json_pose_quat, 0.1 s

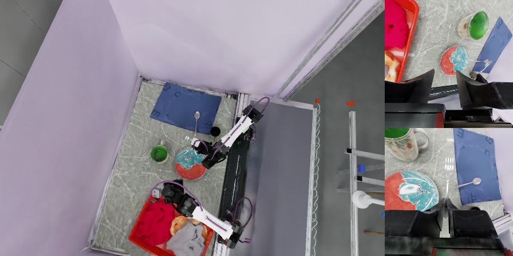R 254 -133 153, 75 -33 -57, -20 -94 28, 9. L 332 137 230, 46 -25 -85, 20 -90 38, 58. Camera 238 148 1460, 6 -27 -96, -98 -20 0
{"right": {"position": [0.254, -0.133, 0.153], "rotation": [0.174, 0.885, -0.029, 0.430], "gripper": 0.009}, "left": {"position": [0.332, 0.137, 0.230], "rotation": [0.165, 0.951, 0.144, 0.216], "gripper": 0.058}}

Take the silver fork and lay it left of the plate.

{"right": {"position": [0.229, -0.100, 0.166], "rotation": [0.174, 0.882, 0.045, 0.435], "gripper": 0.000}, "left": {"position": [0.325, 0.109, 0.225], "rotation": [0.185, 0.965, 0.123, 0.139], "gripper": 0.050}}
